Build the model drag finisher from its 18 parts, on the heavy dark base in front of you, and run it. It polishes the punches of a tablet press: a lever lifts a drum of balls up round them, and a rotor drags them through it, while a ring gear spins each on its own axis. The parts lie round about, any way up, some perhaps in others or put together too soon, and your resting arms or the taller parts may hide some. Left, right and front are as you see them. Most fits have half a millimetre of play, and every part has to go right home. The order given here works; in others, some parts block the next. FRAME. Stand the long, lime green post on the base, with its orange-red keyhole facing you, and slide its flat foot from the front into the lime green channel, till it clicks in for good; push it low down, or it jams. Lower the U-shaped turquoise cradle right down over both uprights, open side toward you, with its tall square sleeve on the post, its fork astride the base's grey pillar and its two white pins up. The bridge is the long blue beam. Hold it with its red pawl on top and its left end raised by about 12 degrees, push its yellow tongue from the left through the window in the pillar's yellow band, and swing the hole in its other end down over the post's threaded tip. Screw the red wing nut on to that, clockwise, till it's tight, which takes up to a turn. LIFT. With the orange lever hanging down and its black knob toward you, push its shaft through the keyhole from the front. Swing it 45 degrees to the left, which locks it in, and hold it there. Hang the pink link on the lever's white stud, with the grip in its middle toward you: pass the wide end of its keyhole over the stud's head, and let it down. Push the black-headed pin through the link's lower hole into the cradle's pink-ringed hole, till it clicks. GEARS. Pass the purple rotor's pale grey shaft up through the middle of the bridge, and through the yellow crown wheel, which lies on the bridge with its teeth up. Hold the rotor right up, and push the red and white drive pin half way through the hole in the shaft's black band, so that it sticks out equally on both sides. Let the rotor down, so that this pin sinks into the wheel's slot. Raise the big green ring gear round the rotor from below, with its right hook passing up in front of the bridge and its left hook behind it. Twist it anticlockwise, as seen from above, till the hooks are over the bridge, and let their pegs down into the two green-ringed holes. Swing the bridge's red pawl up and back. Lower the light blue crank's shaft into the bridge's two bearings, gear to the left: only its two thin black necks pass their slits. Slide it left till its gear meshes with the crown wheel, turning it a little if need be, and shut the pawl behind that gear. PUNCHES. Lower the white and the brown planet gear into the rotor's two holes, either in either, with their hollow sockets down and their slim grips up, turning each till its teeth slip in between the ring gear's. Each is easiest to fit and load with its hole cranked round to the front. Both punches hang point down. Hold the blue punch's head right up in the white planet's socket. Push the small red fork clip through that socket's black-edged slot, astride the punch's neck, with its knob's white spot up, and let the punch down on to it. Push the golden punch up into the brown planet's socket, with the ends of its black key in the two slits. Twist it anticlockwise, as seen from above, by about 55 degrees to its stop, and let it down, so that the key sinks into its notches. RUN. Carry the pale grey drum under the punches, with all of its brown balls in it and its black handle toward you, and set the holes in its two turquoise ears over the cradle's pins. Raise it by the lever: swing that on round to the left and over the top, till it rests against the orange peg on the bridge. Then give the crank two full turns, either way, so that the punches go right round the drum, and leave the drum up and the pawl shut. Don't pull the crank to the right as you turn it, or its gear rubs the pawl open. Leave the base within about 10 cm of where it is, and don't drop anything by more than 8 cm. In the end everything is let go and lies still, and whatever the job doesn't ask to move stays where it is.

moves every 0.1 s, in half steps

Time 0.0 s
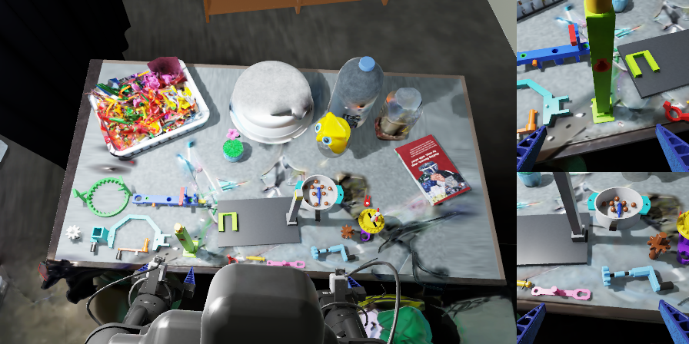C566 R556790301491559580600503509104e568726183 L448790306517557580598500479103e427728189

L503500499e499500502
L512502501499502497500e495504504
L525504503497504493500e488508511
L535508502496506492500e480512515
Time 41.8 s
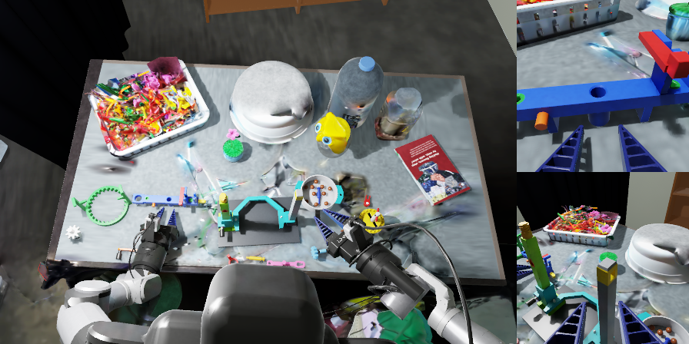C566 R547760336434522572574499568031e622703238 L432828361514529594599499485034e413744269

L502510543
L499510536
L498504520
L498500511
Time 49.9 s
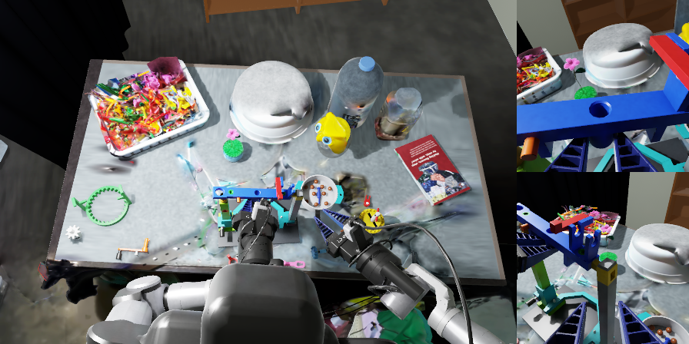C566 R547760336434522572574499568031e622703238 L504768351499531595598520494024e443751273

L514500500
L513502499e513494514
L513502499e511494515
L512500501
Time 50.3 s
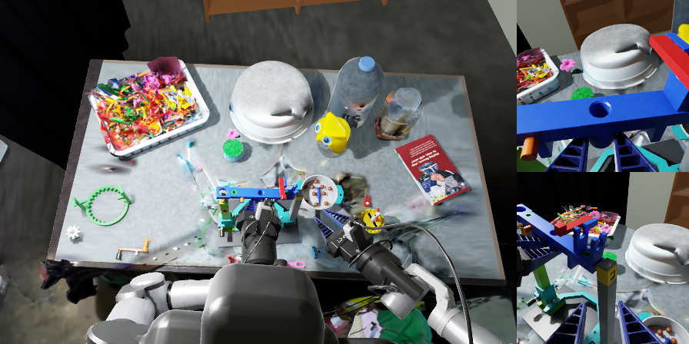C566 R547760336434522572574499568031e622703238 L507768351499531595598520494024e445750274

L509500501
L506500499
hold
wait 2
L503506499500498493490
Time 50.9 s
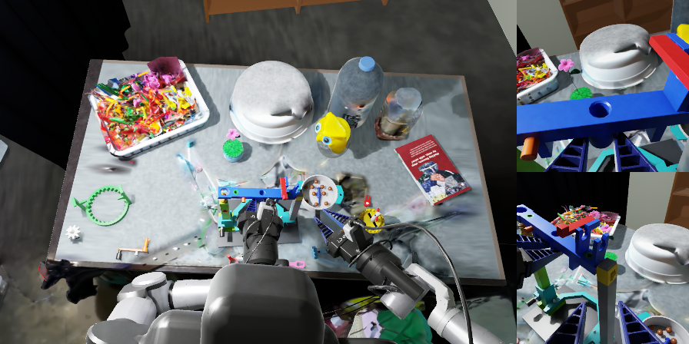C566 R547760336434522572574499568031e622703238 L508769351499531595598519494024e445750274

L502514501501498488490
L502514501502500487490
L502512501501502488490
L500510500500502490490
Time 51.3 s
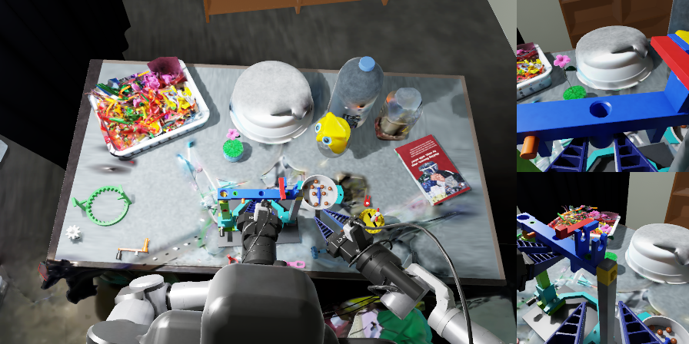C566 R547760336434522572574499568031e622703238 L508771351502530595599510495024e444750273

L501512498500500490490e490494510
L502514497498500492490e491494513
L504516498499502494490
L502518497497502493490
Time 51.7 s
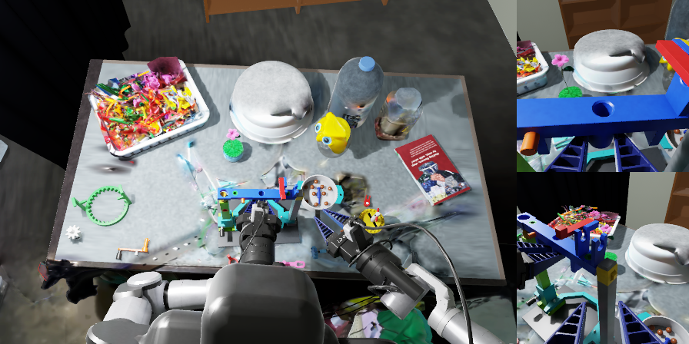C566 R547760336434522572574499568031e622703238 L508771351503528596600504496024e442750274

L502522497497502493490
L503524495496502492490
L505526496495502494490e494496508
L503526495495502497490e495494511
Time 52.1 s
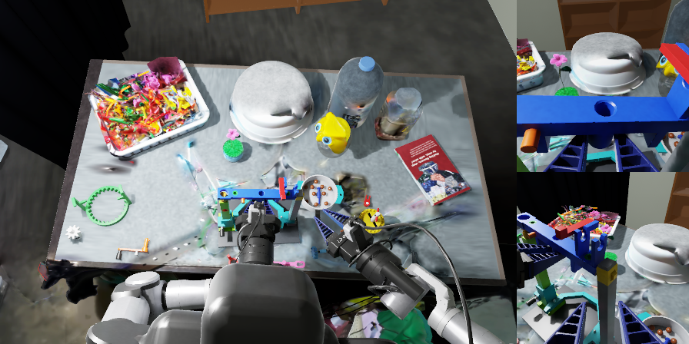C566 R547760336434522572574499568031e622703238 L508771352504527596600499496025e441750275

L503526495494502501490
L503526495494502501490
L503526495494502501490
L503526495493502503490
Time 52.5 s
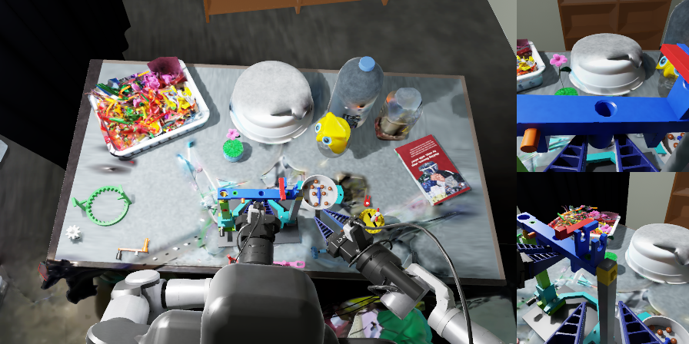C566 R547760336434522572574499568031e622703238 L508771352504526596600498496025e441749275

L503526495493502503490
L503524495492502502490
L503524495492502502490
L503524495494502501490
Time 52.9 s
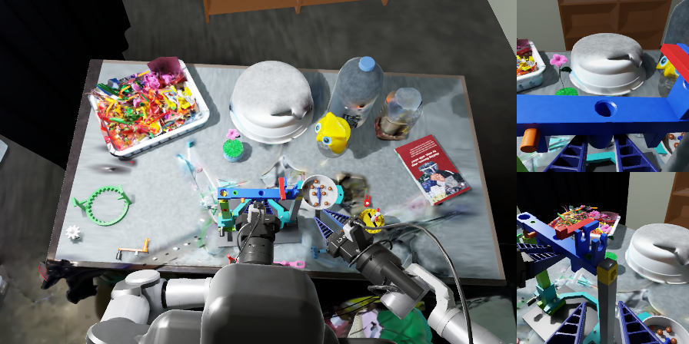C566 R547760336434522572574499568031e622703238 L508771352504526596600498496025e441749276

L505526493494502501490
L505526493494502501490
L505526493492502502490
L503526495492502502490
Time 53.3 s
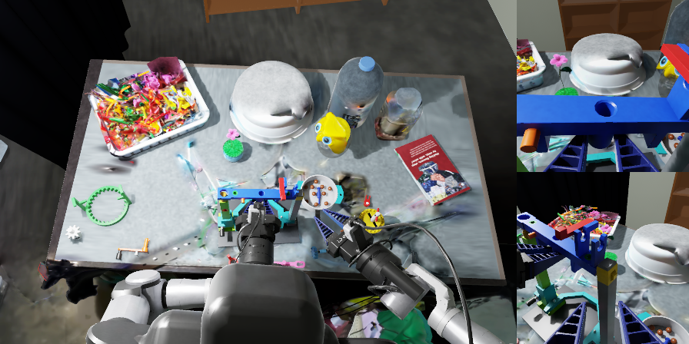C566 R547760336434522572574499568031e622703238 L508771352504526596600498496025e441749276

L502514494491502513490
L500502493490502525490
L499492494493502524490
L499482497498502520490
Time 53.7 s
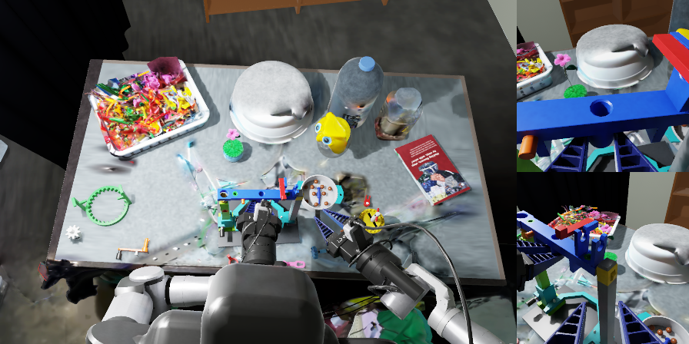C566 R547760336434522572574499568031e622703238 L507770351501531595599514495024e443748278

L501486498498500513490
L501494498
L503500499
L501502498499502497490
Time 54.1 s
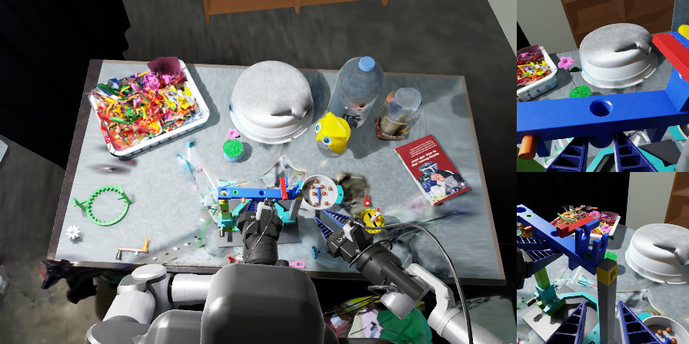C566 R547760336434522572574499568031e622703238 L507769351499531595598517495024e445748278

L501504498501502496490
L501506498502500494490
L501504498
hold
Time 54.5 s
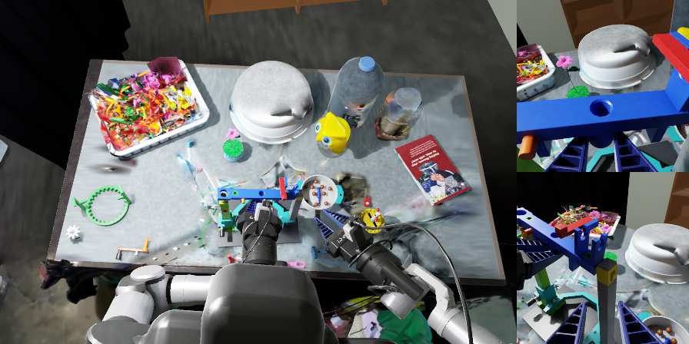C566 R547760336434522572574499568031e622703238 L507770351500531595599515495024e444748278

hold
hold
L501502498499502497490
L500506500
L501506498499502494490
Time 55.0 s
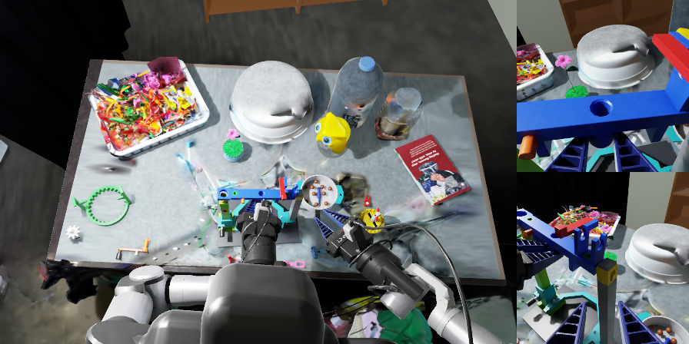C566 R547760336434522572574499568031e622703238 L507770351501531595599513495024e443748278

L501508498500500493490
L501508498500500493490
L502508501499500494490
L502508501499502494490
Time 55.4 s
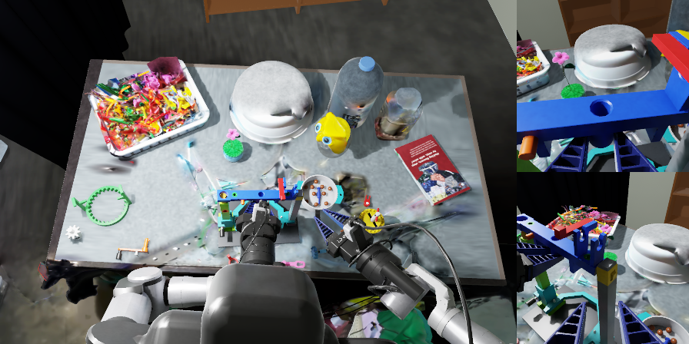C566 R547760336434522572574499568031e622703238 L508772351503531595599508494024e442748277

L502508501500502493490
L500504500
hold
hold
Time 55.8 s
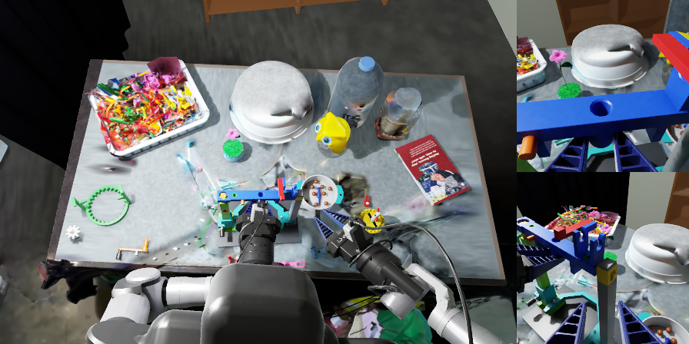C566 R547760336434522572574499568031e622703238 L508772351504531595600506494024e441749276

hold
L500504500501500498490
L501506498501500496490
L501508498502500494490
L501508498502500494490
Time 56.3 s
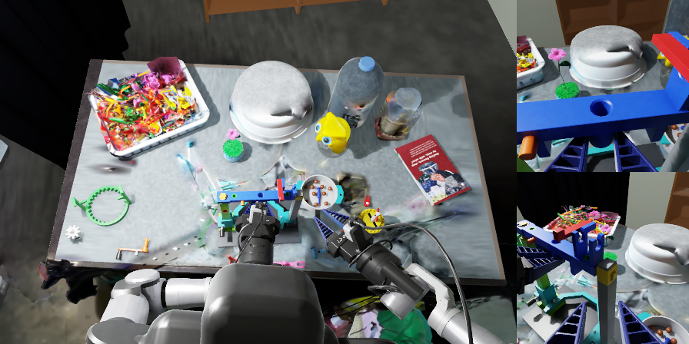C566 R547760336434522572574499568031e622703238 L508773351505529595600502494024e441749276

L503508499500500493490
L502508501500500493490
L502508501499500494490e496494509
L502508501501500496490e495494511
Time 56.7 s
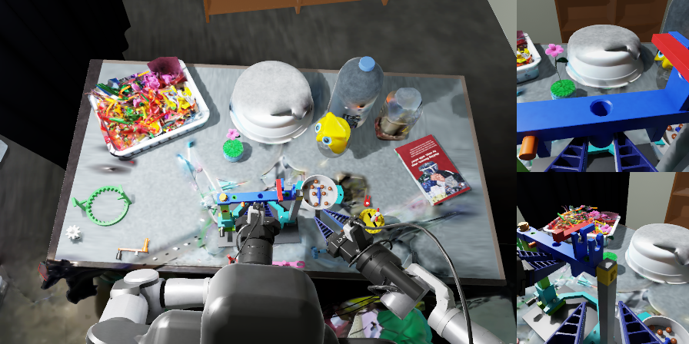C566 R547760336434522572574499568031e622703238 L508775351506529595600497494024e440749276

hold
hold
hold
hold
R519512504489512498500 L497500501
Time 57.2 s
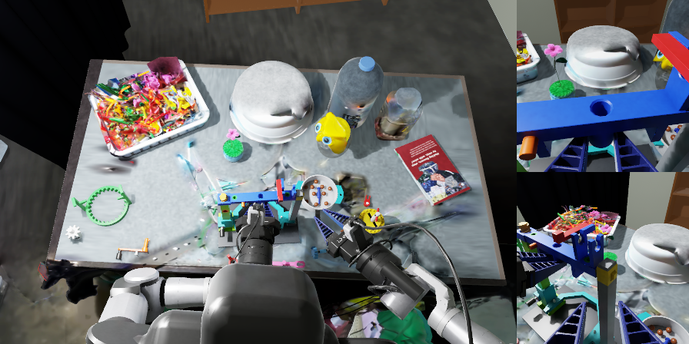C566 R548761337436524573575499566031e622704237 L508775351507529596600497494024e440748277

R541526507481522496500 L497500501498502499490
R547528506479524495500
R547528506477526494500
R547526506477526494500 L498500499500500500514
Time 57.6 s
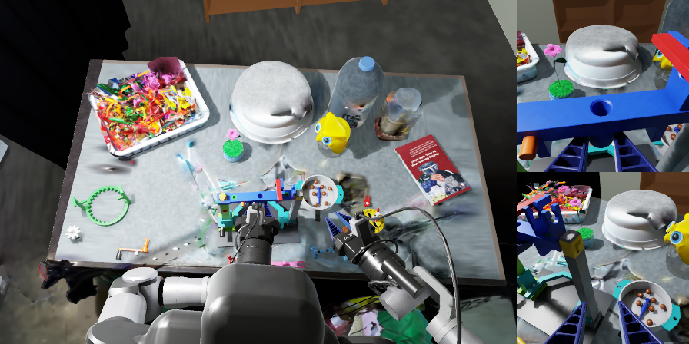C566 R557768338451539578586506551031e620709230 L508775351507529595600497493025e439748277

R547526506479526495500 L498500499500500500511
R549526507479526495500 L500500500500500500507e498492513
R549526507479526495500 Le498492513
R548524509479524495495 L499494473
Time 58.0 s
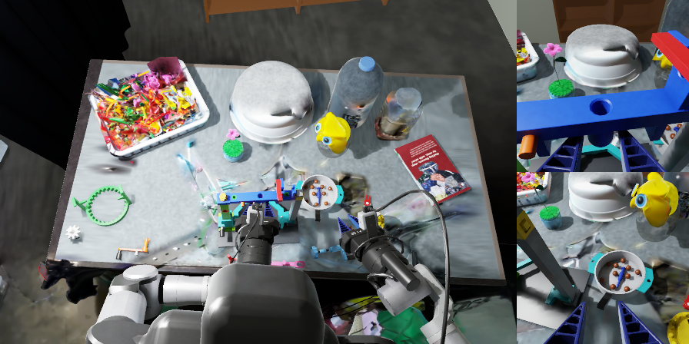C566 R568774339467554578594509533030e616717226 L508775350507529595600497494034e438748277

R545524509479524495495 L495496441
R548526509480526494500 L489510439495506487500
R548528509479526495500 L479520454490510476500
R548526509479524495500 L468524468486510471506
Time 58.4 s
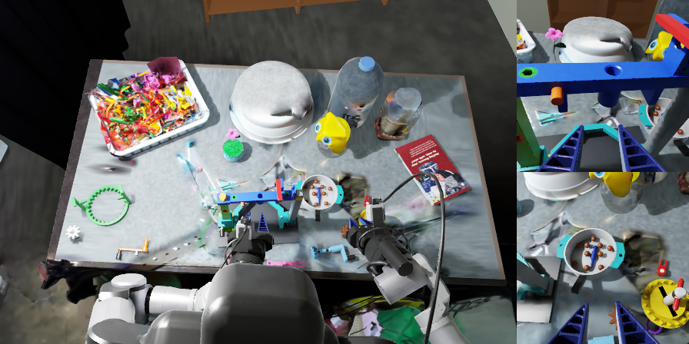C566 R578780340484567573599509513026e614722230 L505777340515532594598485490035e429748273

R549526510477524494500 L472526473484512467506
R548530509477526494500 L469528478483510469507
R546528507477526494500 L466528479482508470500
R547530506477524494495 L466528482479508471506
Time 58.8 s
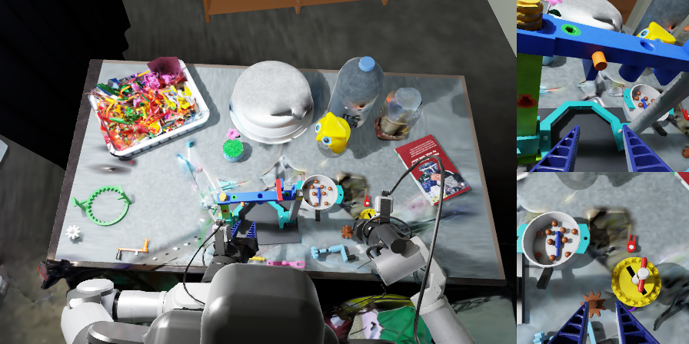C566 R588787341500579561600505493025e612725240 L499783335530538588591461486043e413744269

R548530509479524495495 L465528483476508471505
R544530506479524495500 L464528485476504471507
R540526506479522495500 L464530485475502473505
R524516504488514496500 L463532487474502475507
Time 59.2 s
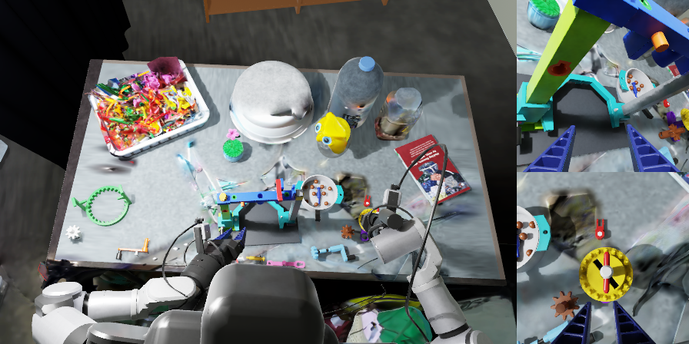C566 R597792342512587549597499477022e610726249 L492788332542545579580440491051e400735266

R511508502496508499500 L462530491473500476505
R503504499 L460532494469496478507
L461532497469494478505
L464530499469494481507
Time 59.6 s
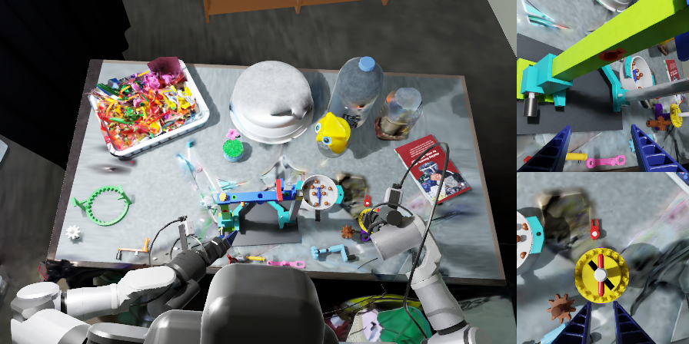C566 R598792342513587547597499475022e610727251 L486794330550553568568427507059e392728264

L462532498468492483505
L467528502469490486507
L469530503467488487505
L476528500466488489507
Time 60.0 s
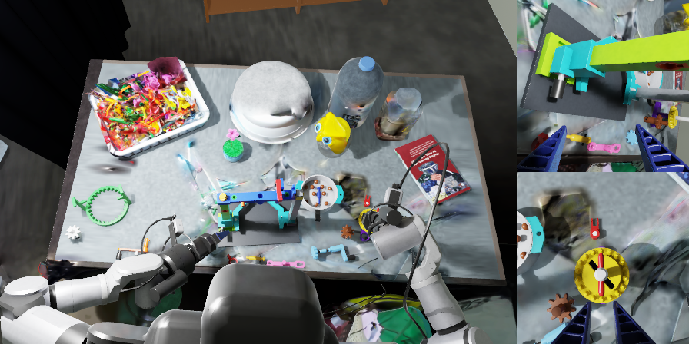C566 R598793342513587547597499475022e610727251 L480800329553563558558424529067e389722267

L477530499467486492505
L482526497467484494500
L486526495466484496500
L491524496465484498500
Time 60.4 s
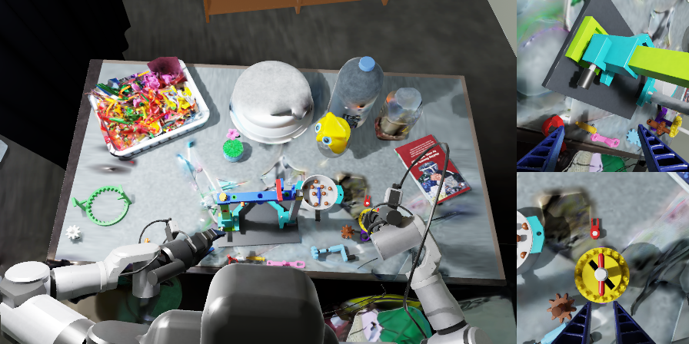C566 R598793342513587547597499475022e610727251 L478806327551573546550432553070e390717274

L492524494467482499500
L496520495468480500500
L500522493469478503500
L505520493469478503500
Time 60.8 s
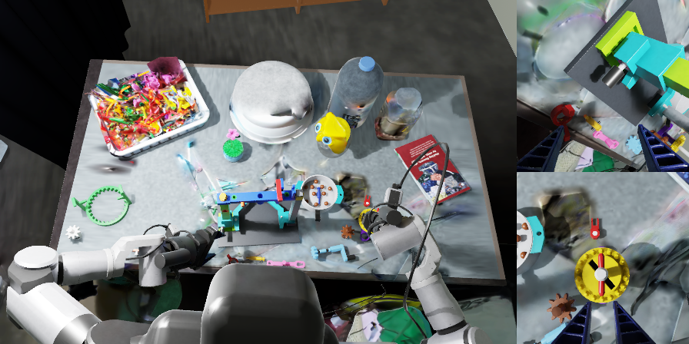C566 R598793342513587547597499475022e610727251 L478810324546582534541446574070e393715281

L507518490469478503500
L506516492472476505500
L508516491471474507500
L511516491471474507500
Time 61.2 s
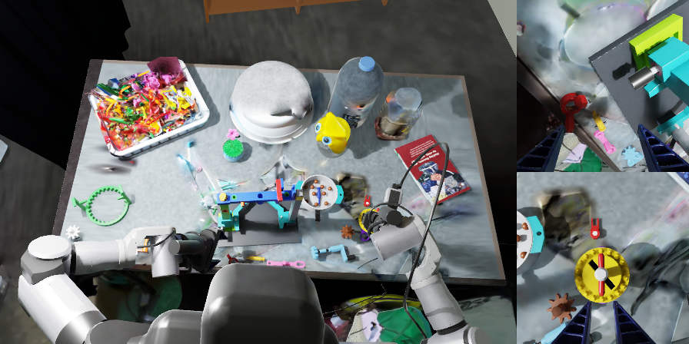C566 R598793342513587547597499475022e610727251 L480813321540589524529463588070e398715286

L509514494475474507500
L507512493477472508500
L506510495479472510500
L504506498485482507500
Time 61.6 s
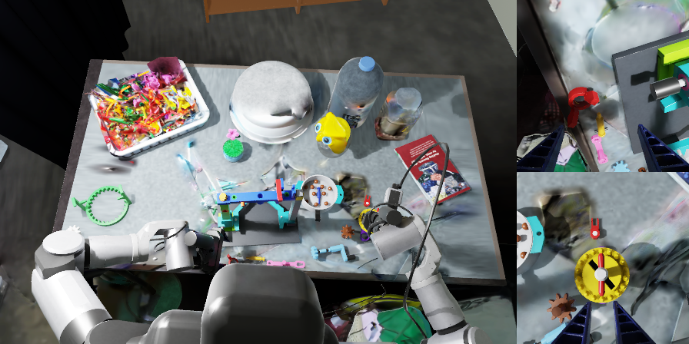C566 R598793342513587547597499475022e610727251 L483816319531594515512481597070e404718290

L501506498488482506500
L499506497487480508500
L503506495487480508500
L503506499488478511500
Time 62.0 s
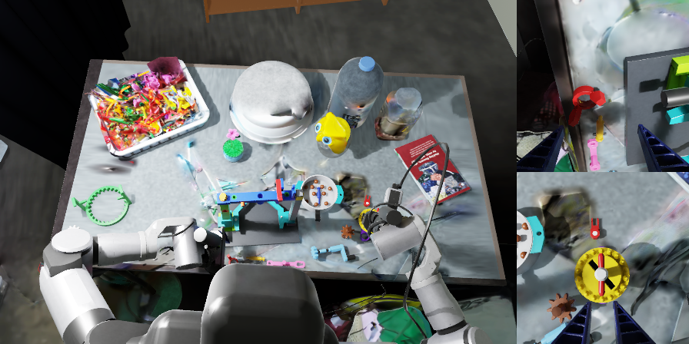C566 R598793342513587547597499475022e610727251 L484817318525596510499490599070e408720292

L502506497488476511500
L503504499489478509500
L498502499494488505500
L496500502
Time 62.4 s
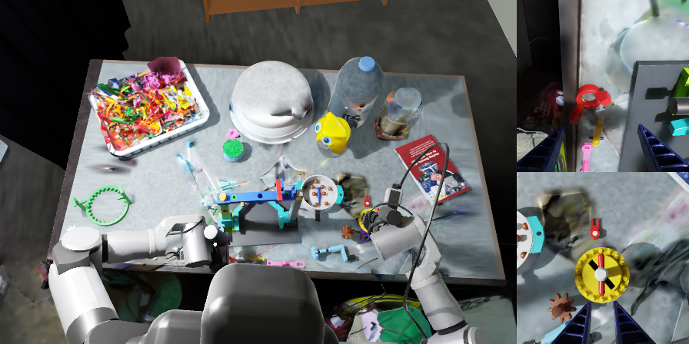C566 R598793342513587547597499475022e610727251 L485818317520598507489495599070e411722293

L494500501
L494500501
L494500501
L494500501
L494500501
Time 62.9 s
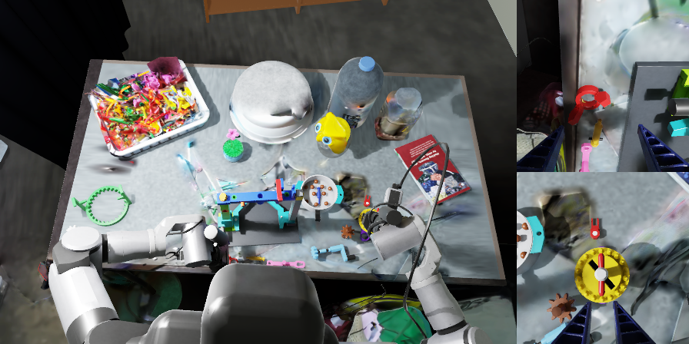C566 R598793342513587547597499475022e610727251 L485818317520598507488495599070e412722294

hold
L501504496494486505500
L505506493488472511500
L513506495486468513500
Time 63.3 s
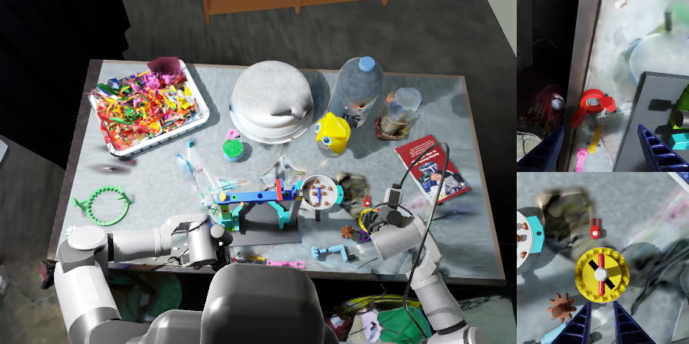C566 R598793342513587547597499475022e610727251 L485819316513599503475500597070e415724295

L511504498489468512500
L511504495491468513500
L508504496493468514500
L509504497494468513500
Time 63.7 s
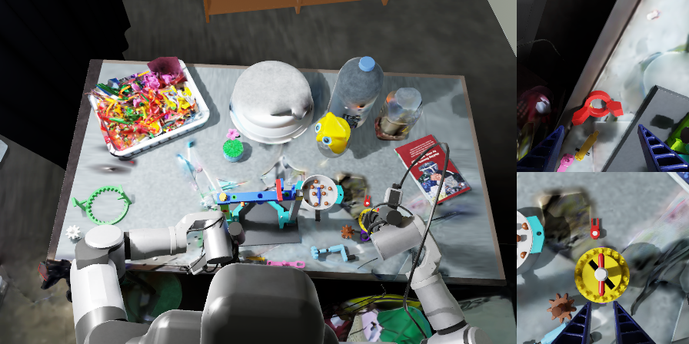C566 R598793342513587547597499475022e610727251 L486820315503600498452503588070e423727296

L508504498495466514500
L508504498495468514500
L508502498496472512500
L504502501497482508500
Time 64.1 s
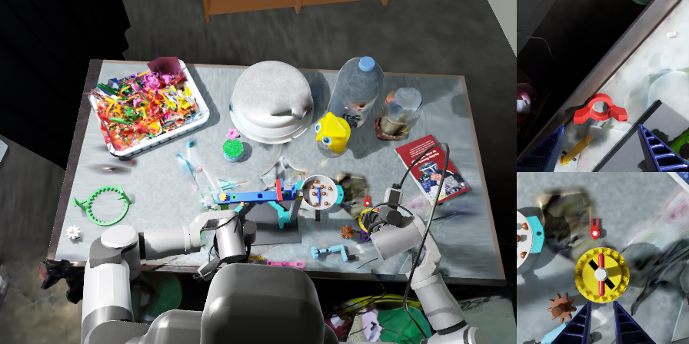C566 R598793342513587547597499475022e610727251 L487821314494600495434500575070e430729297

L504500501499492504500
hold
hold
hold
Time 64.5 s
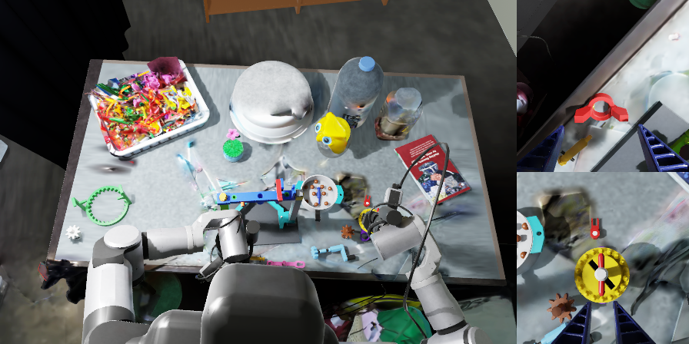C566 R598793342513587547597499475022e610727251 L488821314493600494432499574070e432730297

hold
R503516507498500499500 L500518500499500497500
R505530513496500499500 L500536500
R504530515 L498540496
R505522513 L499532494
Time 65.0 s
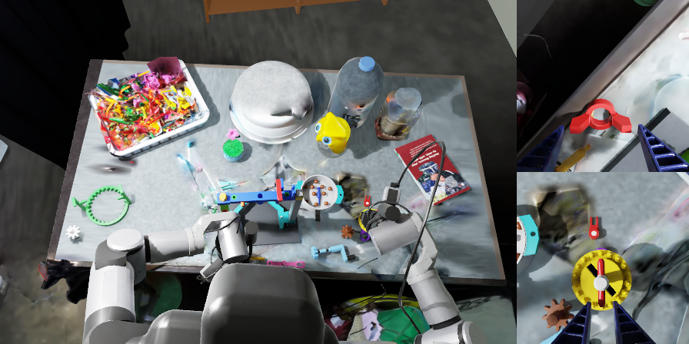C566 R599798344513588545597498475022e608729253 L488826314494600494432500574070e432732295

R504514508 L498518496
R502506504 L499510497
R501500503500500500479 L501504498500500500471
R502500501500500500479 L499502497500500500471
